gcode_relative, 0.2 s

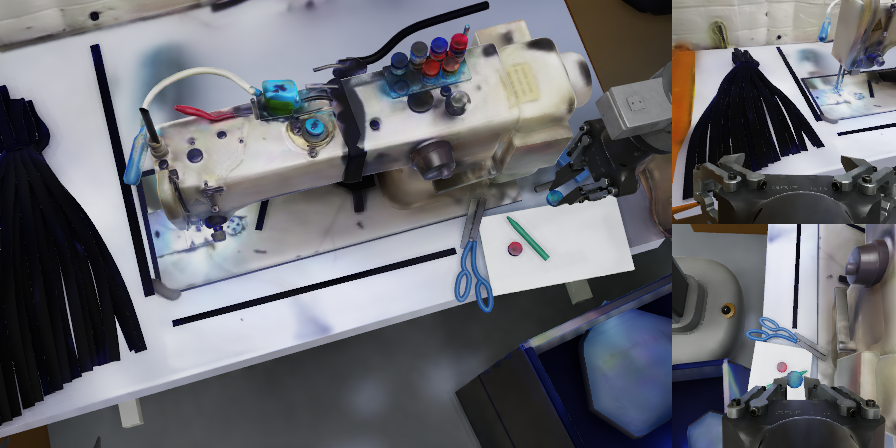R 411 -318 167, -1 31 -95, 100 4 0, 18. L 298 328 129, 77 -22 -59, -26 -96 2, 103. Camera 168 28 1095, 29 -8 -95, -27 -96 0

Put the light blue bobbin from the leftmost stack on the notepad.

T1 G91 G1 X-3.6 Y-11.1 Z-24.2 A0.0 B0.0 C0.0 S8.8
